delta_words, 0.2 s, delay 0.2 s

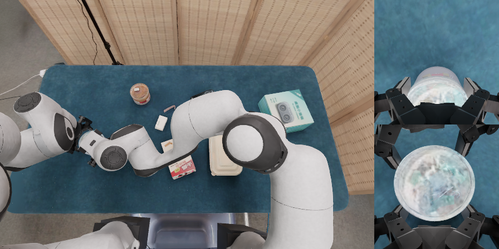R -352 826 219, -47 83 30, 55 1 84, 83. L -414 794 251, -1 100 0, 36 0 93, 82. Camera 855, 1 93 37, 100 -1 0

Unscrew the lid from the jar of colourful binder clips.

R down 2 away 2 cw 1 close 7 L right 1 down 3 near 15 ccw 24 tipright 1 close 10
